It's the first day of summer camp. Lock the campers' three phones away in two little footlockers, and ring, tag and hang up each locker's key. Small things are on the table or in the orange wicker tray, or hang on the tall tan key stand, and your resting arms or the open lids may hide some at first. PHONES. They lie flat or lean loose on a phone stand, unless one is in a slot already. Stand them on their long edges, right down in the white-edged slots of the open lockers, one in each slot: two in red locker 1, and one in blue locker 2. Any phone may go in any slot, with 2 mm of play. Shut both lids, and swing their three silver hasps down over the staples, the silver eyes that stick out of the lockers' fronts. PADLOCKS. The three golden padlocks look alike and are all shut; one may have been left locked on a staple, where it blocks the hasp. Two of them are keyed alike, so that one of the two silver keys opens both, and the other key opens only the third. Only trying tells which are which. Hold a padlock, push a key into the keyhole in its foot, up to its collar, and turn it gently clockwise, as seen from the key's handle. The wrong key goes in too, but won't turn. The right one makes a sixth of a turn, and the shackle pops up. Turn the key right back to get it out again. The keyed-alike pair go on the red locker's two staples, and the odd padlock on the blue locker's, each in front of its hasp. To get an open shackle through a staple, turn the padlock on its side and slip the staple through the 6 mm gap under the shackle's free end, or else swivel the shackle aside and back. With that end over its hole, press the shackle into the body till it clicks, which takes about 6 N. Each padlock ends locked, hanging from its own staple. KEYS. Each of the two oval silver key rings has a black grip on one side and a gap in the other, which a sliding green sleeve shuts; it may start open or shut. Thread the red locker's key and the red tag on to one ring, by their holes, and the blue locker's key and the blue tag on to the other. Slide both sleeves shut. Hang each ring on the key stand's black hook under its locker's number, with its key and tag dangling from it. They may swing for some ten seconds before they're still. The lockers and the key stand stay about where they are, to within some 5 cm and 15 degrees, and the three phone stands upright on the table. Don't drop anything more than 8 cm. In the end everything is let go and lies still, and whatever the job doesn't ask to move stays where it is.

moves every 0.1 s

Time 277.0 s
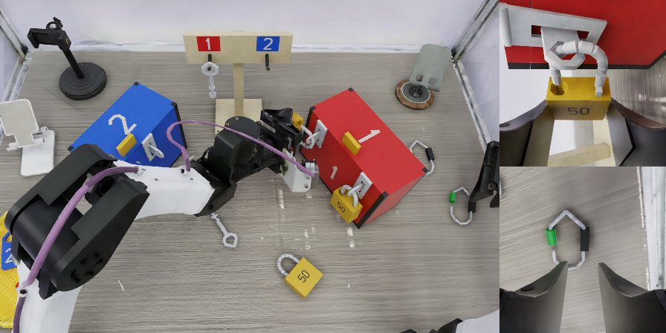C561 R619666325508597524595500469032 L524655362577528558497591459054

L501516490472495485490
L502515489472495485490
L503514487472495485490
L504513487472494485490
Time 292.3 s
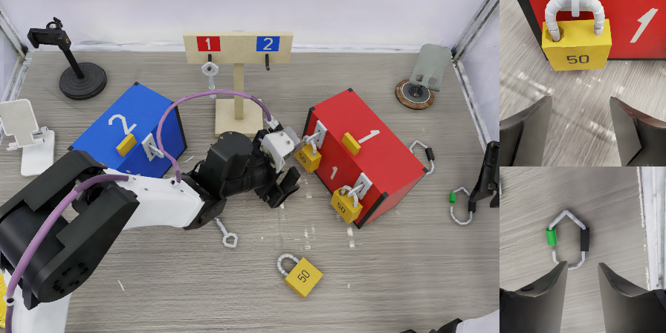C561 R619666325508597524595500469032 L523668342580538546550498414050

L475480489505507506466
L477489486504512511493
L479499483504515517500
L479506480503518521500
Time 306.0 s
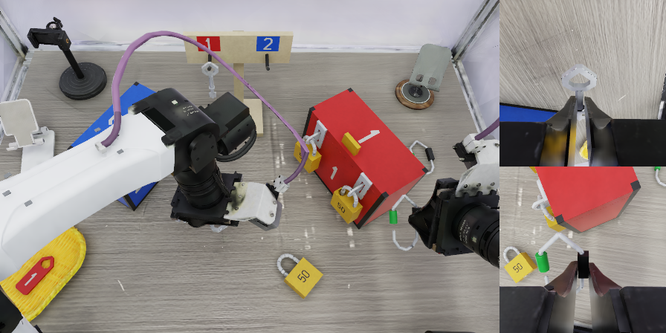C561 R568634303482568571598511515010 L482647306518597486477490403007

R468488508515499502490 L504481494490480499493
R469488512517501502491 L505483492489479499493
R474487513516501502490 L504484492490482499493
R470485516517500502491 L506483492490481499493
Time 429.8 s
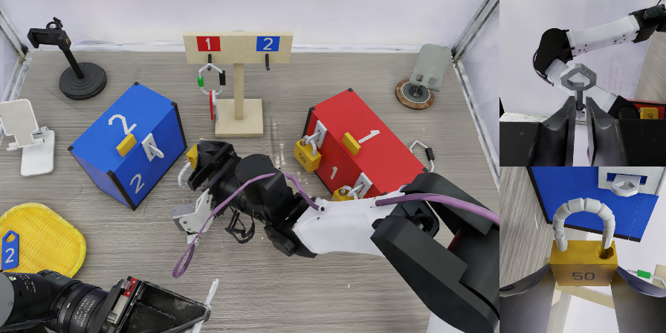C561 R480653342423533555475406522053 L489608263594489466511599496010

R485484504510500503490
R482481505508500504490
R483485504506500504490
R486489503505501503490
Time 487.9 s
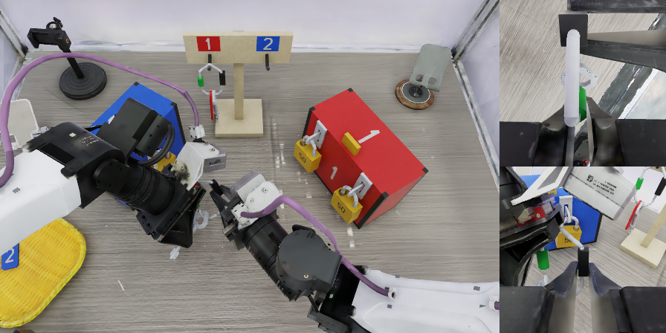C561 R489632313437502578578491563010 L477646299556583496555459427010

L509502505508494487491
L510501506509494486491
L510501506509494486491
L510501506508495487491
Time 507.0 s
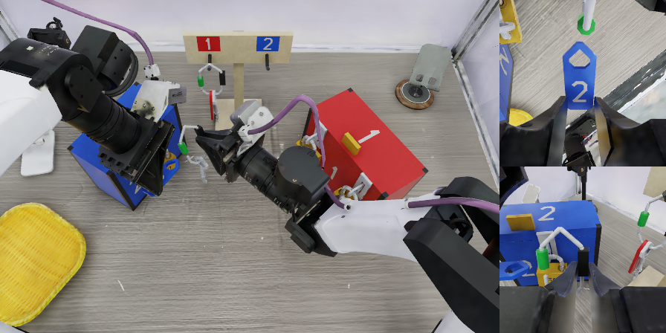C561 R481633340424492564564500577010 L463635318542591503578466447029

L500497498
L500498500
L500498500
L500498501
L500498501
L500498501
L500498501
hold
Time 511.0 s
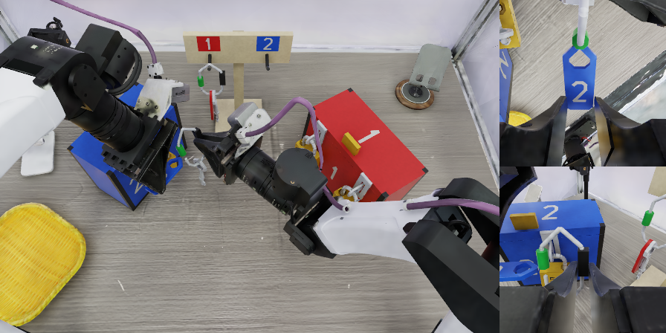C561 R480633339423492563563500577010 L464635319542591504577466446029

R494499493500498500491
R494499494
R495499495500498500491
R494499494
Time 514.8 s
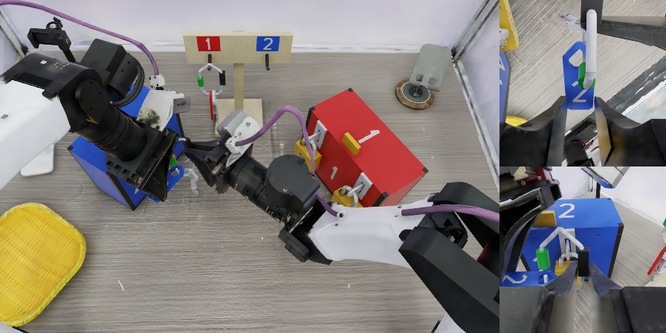C561 R476634334420493560560500580010 L464640318542590504577466446029

L505494502510499493490
L506496502511499492490
L506496501510498492490
L507495502511497491490
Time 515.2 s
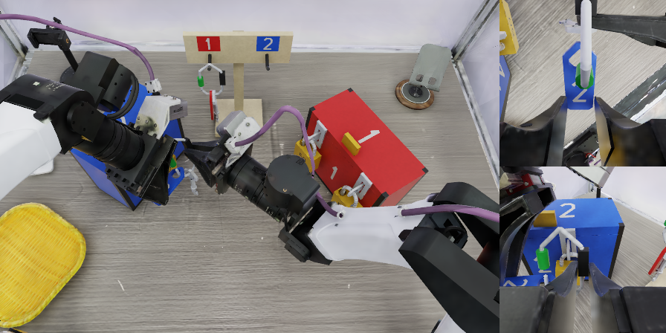C561 R476634334420493560560500580010 L464642317546588511576467444029

R500498501 L507496503512496490490
R500498501 L507496504511496491490
R500498501 L506496504512496490490
R501498501 L506496505512495490490
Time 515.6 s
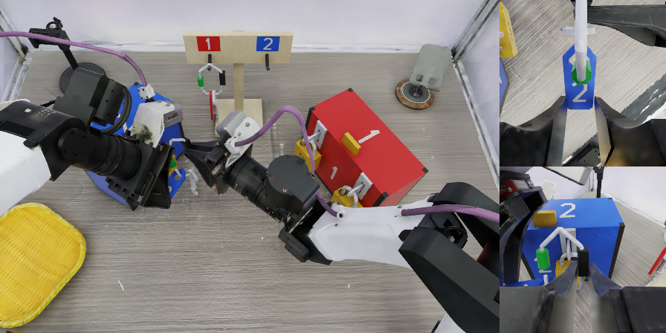C561 R476634334420493560560500580010 L465644317551584520576467444029

R501498501 L506496505512496490490
R501498501 L506496505512495490490
R501498501 L506496506513495490490
R501498501 L506496507512495490490
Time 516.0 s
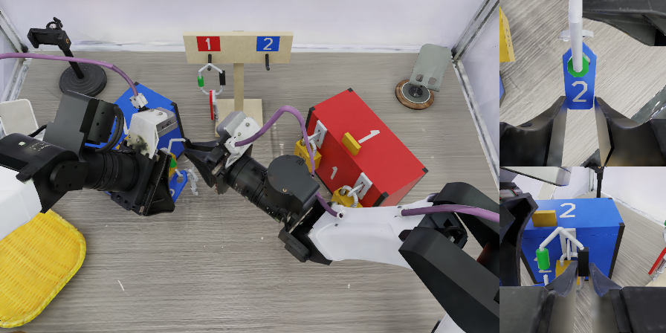C561 R476634334420493560560500580010 L466646316556577530576467444029

R500498501 L506496507512495490490
R500498501 L506496508512495490490
R500498501 L506496508512495491490
R500498501 L506495508512495491490
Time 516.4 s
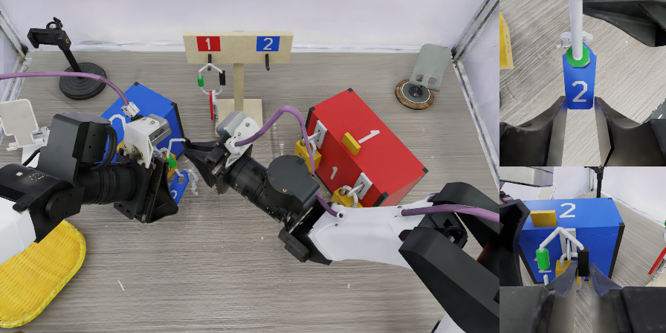C561 R476634334420493560560500580010 L467648316560570538575466444029

L506496508513494491490
L506496508512495491490
L505496508512495492490
L505496509511495492490
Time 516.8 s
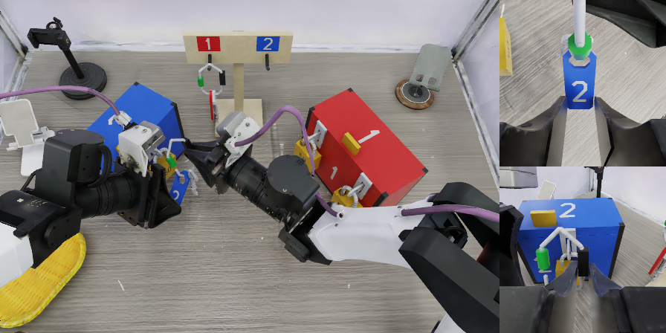C561 R476634334420493560560500580010 L468650317563562547575466444029

L504495508509495494490
R500498501 L502493508507496496490
R500498501 L501491507505497498490
R500498501 L501491507504498499490
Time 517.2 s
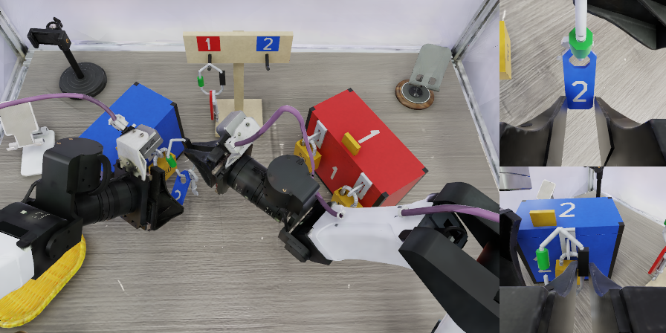C561 R476634334420494560560500580010 L469651317564558550575465444029

R500498501 L501491506504498499490
L501491506504498499490
L501492505504499499490
L501492504504499499490
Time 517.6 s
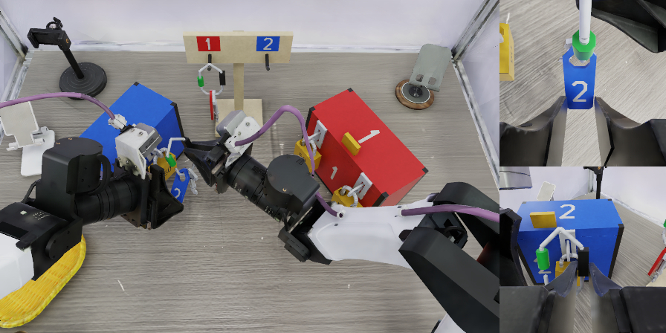C561 R476633334420493560560500580010 L469650318563558552576466445029

L501494503503500499490
L501496502
R500502499 L501498501
R500502499
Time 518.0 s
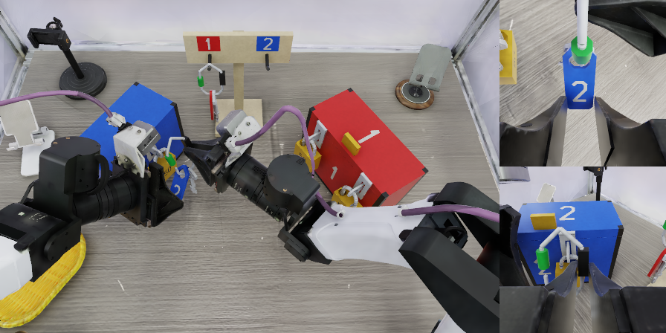C561 R476633334420492560560500580010 L469649319563556554576467445029

R500502499
R501502500
R501502500
hold
R500502499
R500502499
R500502499
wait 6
L500500500500500500514
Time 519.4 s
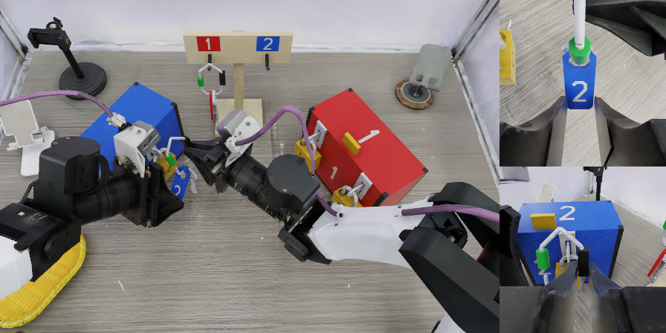C561 R476633334420492560560500580010 L469649319564556553576466444029

L500500500500500500514
L500500500500500500513
hold
hold
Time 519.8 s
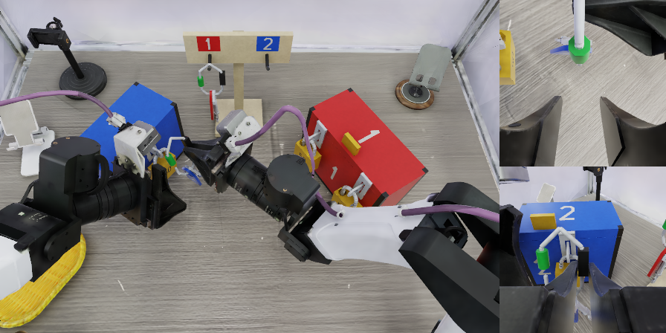C561 R476633334420492560560500580010 L469649319564556553576466444042

hold
hold
hold
hold
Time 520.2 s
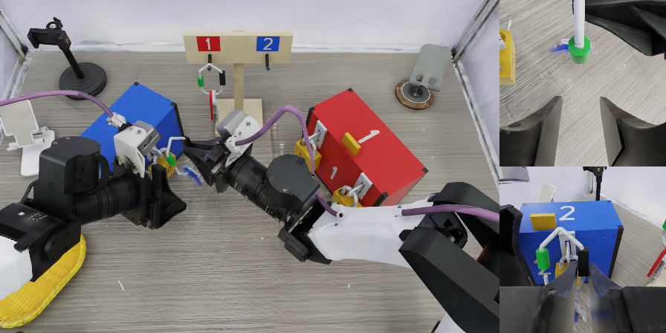C561 R476633334420492560560500580010 L469649319564556553576466444042

hold
hold
hold
hold
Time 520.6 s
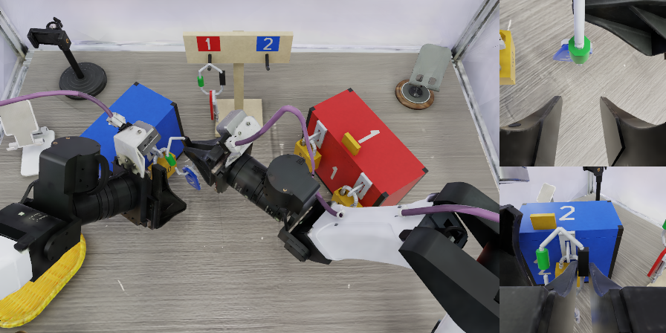C561 R476633334420492560560500580010 L469649319564556553576466444042

hold
hold
hold
hold
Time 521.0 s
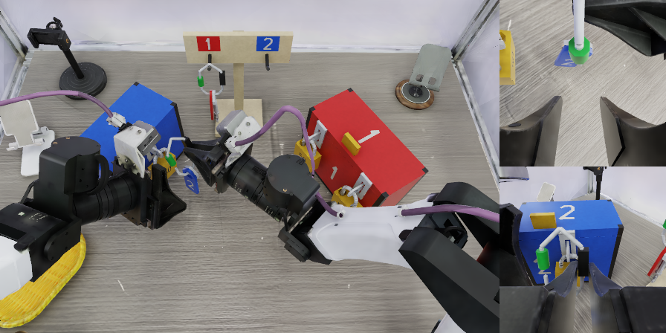C561 R476633334420493560560500580010 L469649319564556553576466444042

hold
hold
hold
hold
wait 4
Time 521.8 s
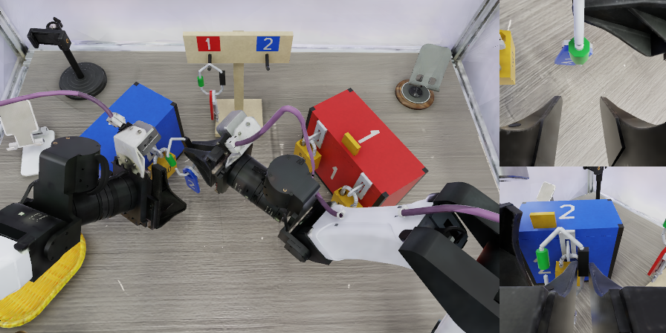C561 R476633334420493560560500580010 L469649319564556553576466444042

L501496503500500500486
L501491506500500500486
L501483510500500500489
L501478512
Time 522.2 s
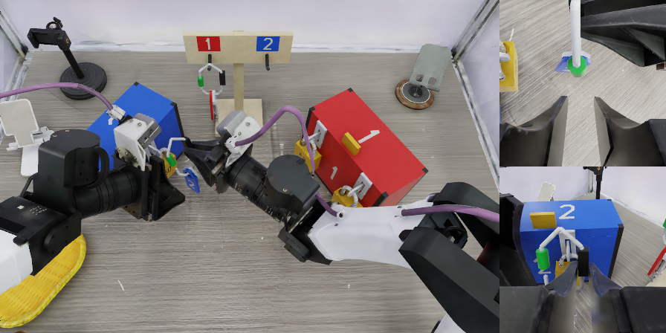C561 R476633334420493560560500580010 L470646321564554554576467444029

L500478511
L498481510497500501500
L496484509496500502500
L496484509496500502500
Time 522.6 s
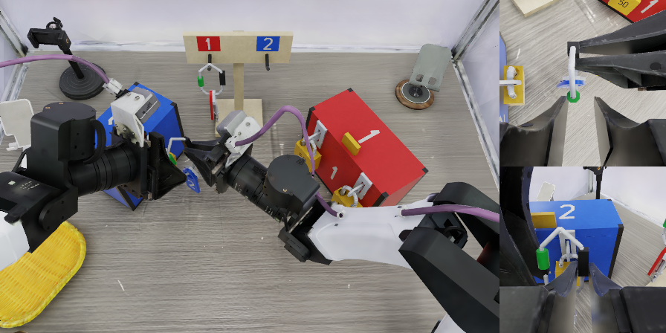C561 R476633334420493560560500580010 L471636327565553555575467443028

L496485508496501502500
L496487506496501502500
L495495502496501502500
L495501497496501502500
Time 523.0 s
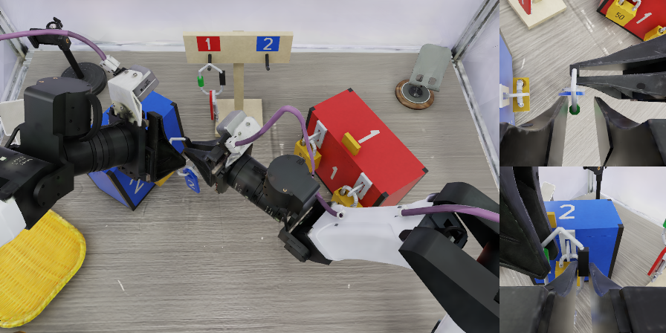C561 R476633334420493560560500580010 L472631330565553555575466443028

L495506495497500502500
L496506496497500502500
L496505497
L496505497
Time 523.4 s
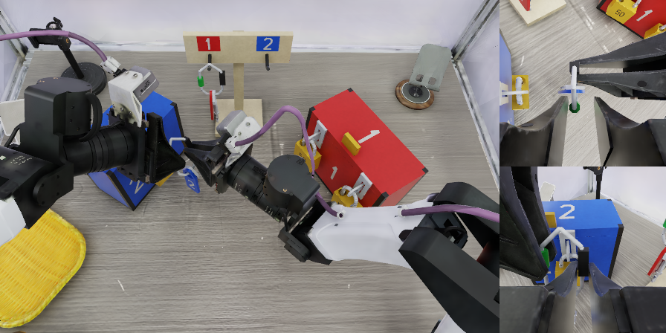C561 R476633334420493560560500580010 L471631329565554554575466443028

L496504497
L497503498
L498501499
hold
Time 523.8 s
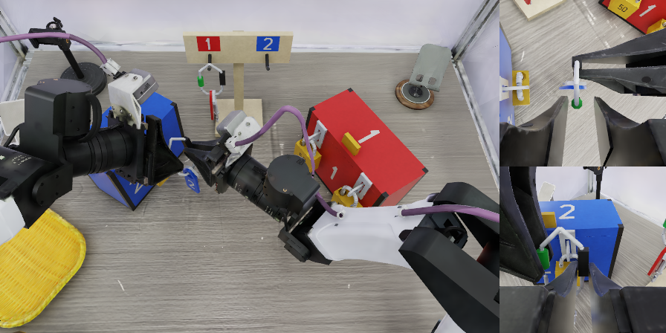C561 R476633334420493560560500580010 L470632329564556553576466444028

hold
hold
L500499501501500500479
L500499501501500500479
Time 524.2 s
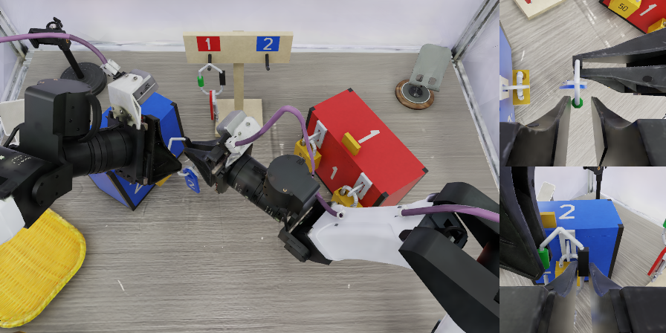C561 R476633334420493560560500580010 L470633329564556553576466444016

L500499501501500500485
L502498500
L502498500
L502499500
L502498500500500499504
L501498500
L501498500
L501499500
L501498500
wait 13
L502502499
L503504499
L503507499
L502509499
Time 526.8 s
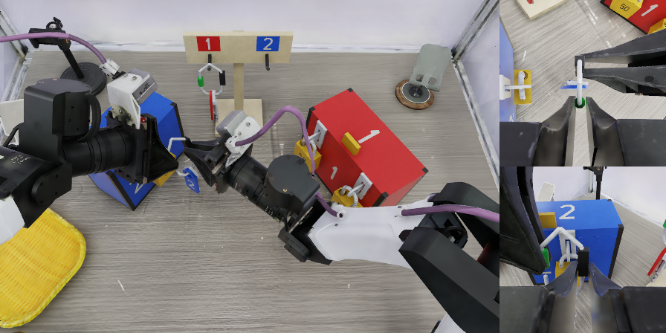C561 R476633334420493560560500580010 L470633329564556553576466444010

L503512499
L504514498
L503513498
R500498500 L503510498
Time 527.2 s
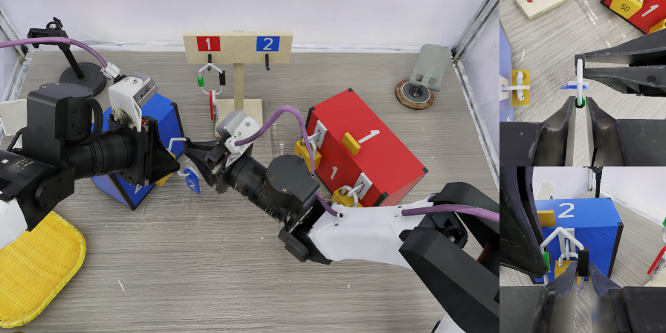C561 R476634334420493560560500580010 L470634329564555553576466445010

R500498500 L502509498
R500498500 L502508498
R500498500 L502508498
R499498500 L502508498
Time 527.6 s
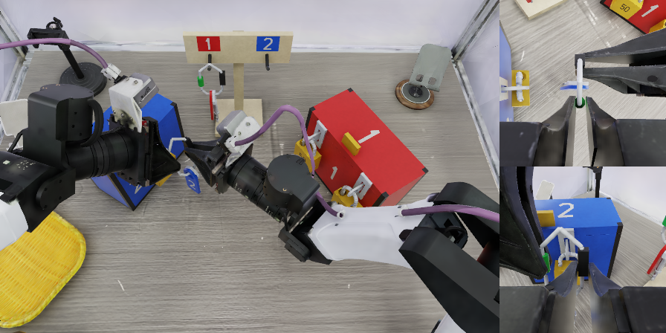C561 R476634334420493560560500580010 L471635329564555553576465445010

R499498499 L501507498
R499498500 L501505499
R499498499 L500503499
L500502499
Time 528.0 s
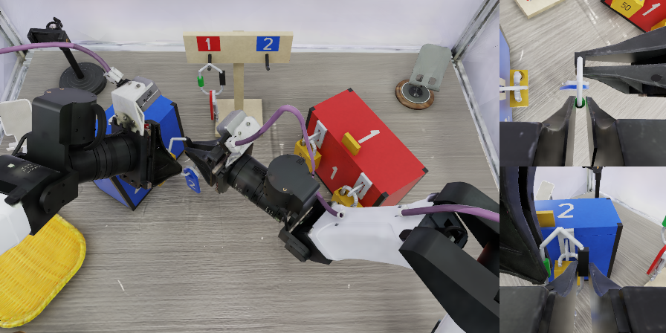C561 R476634335420493560560500580010 L471636329564555554576466445010

hold
hold
hold
L499501499500501501535
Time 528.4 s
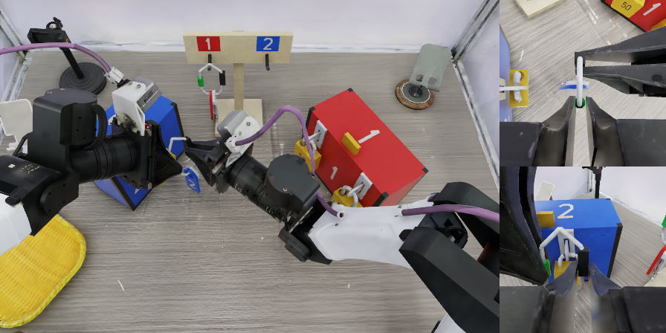C561 R476634335420493560560500580010 L471636329564555554576466444013

L499501499500501501535
L499501500500500501528
L496501501
L496501501
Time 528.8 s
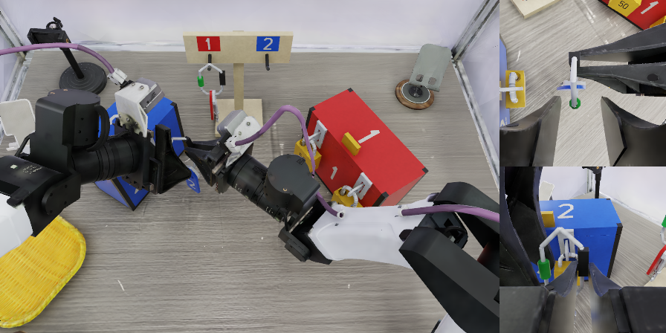C561 R476634335420493560560500580010 L472636328565555553575466444044

L496501501
L497501501
L498501500
L498501500
L498501500
L498501500
L498501500
L498501500
L498501500
L498501500
L498501500
L498501501
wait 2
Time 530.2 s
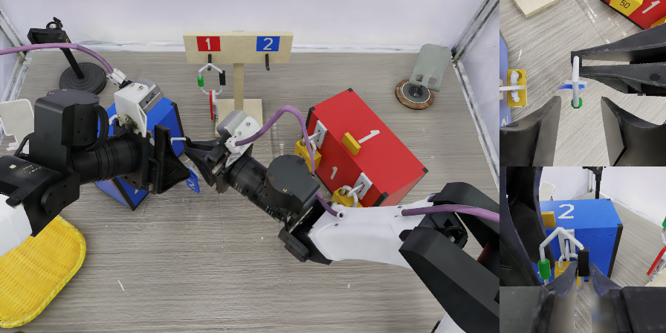C561 R476633334420493560560500580010 L472636328564555553575466444044

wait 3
R506499503501503500490 L497499497
R512498506502506501491 L495498493
R525495512503512502490 L488496485
R538494518503519502490 L483495477
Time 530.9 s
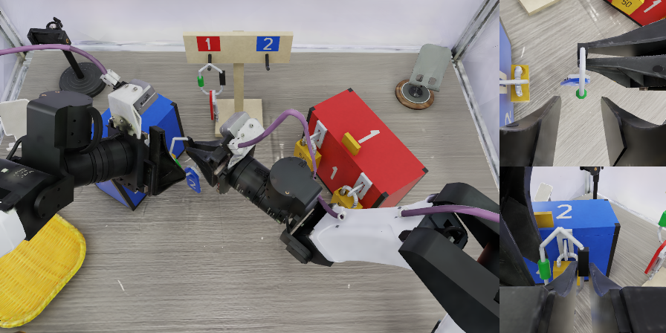C561 R477633334421492561561500579010 L470635327563555554576467444044

R535493518503518502491 L486497480
R539489521504520502490 L490498480498502499500
R545488526505523502491 L493501481497504499500
R544493525504522501491 L495504483496504499500
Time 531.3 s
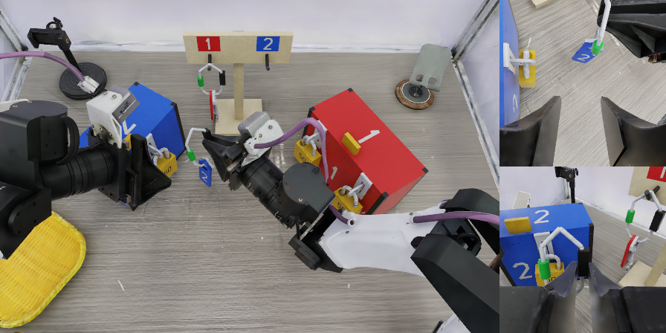C561 R486631338432488573573500568010 L464633322562555556578468445044

R549493526504524502491 L497502486497504499500
R551492526505525502490 L501502489498504499500
R546493523504523501490 L503502491498503499500
R549491524504524502491 L503502493498503499500
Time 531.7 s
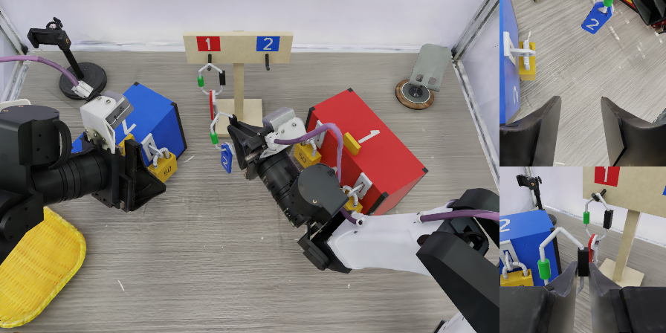C561 R495630343445484582583499555010 L463633320562556555577468445044

R551490524504525502490 L503502495498503498500
R546493521504522501490 L504502496498503498500
R545495522503522501491 L504502496498503498500
R540497522503519500490 L504502496498503498500
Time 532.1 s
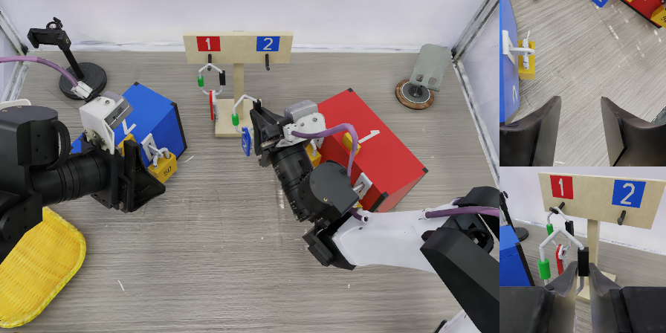C561 R505626349461479590592500540010 L463633320563556555577468445044

R537499522502518500490 L504502496498502499500
R528503517501514499490 L503502497
R520506518500510498490 L502502498
R513508519499507498490 L501502499
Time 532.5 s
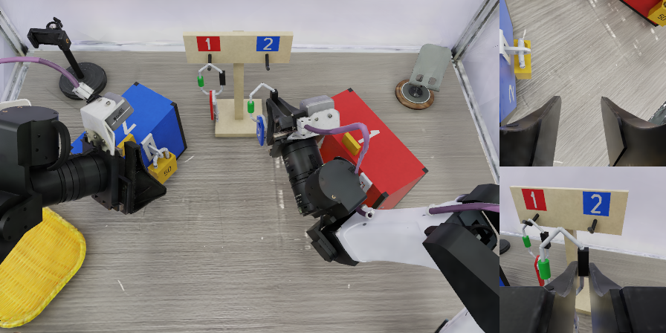C561 R512623352472475593596502529010 L463633319564556553576467444044

R511510522498506497490 L501502500
R509511522498506497490 L501502500
R507511520498505497490
R506513516498504497491
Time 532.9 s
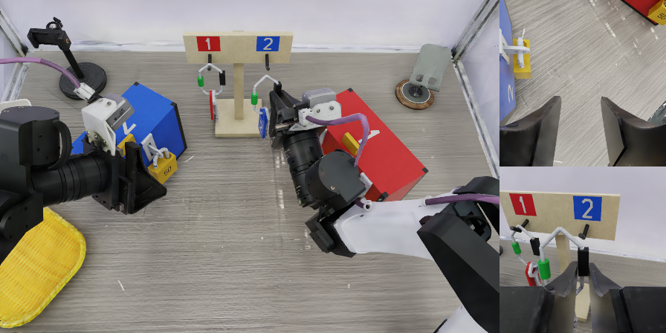C561 R514623356475474593597502526010 L463633319564556553576466444044

R506513516497504497490
R506512517498503497490
R505511518498503497490
R504512516498503497490
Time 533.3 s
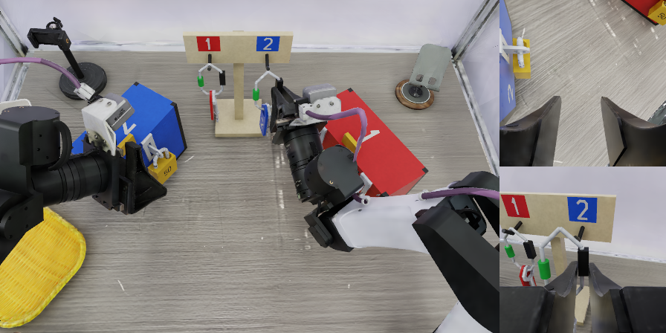C561 R514623358477474594597502525010 L463634319564556553576466444044

R504513512497502497490
R503512509497502497490
R503511509497502497491
R503511509497502497490
R503511509497502497490
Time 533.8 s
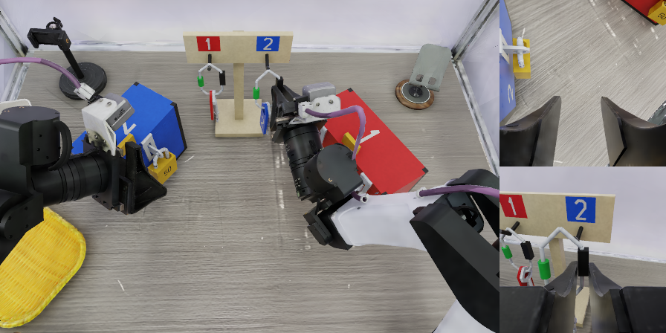C561 R515623359478474594597502524010 L463634319564556553576466444044

R503512508497502497490
R502512506497501497490
R501509503498501497490
R500504501
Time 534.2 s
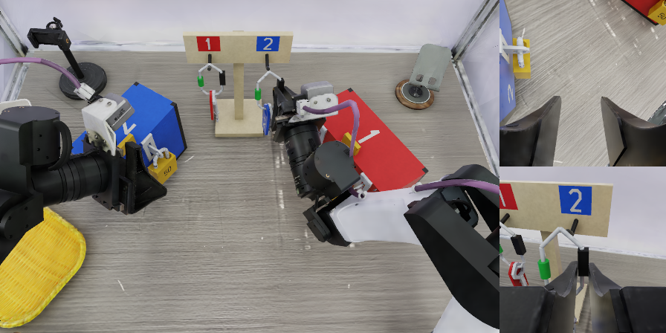C561 R515627361478477595597500522010 L463634319564556553576466444044

hold
hold
hold
hold
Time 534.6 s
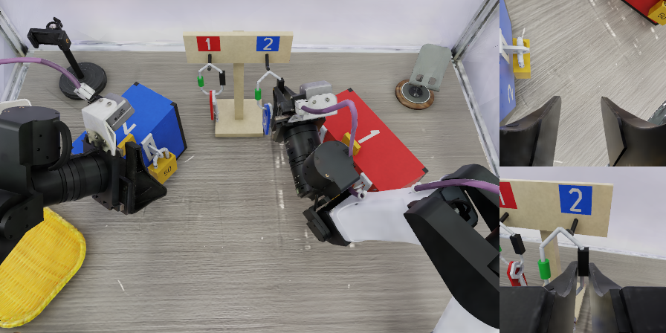C561 R515626361478477595598499522010 L463634319564556553576466444044

hold
R499498505
R499498511
R499498511
R501500512
R501502511
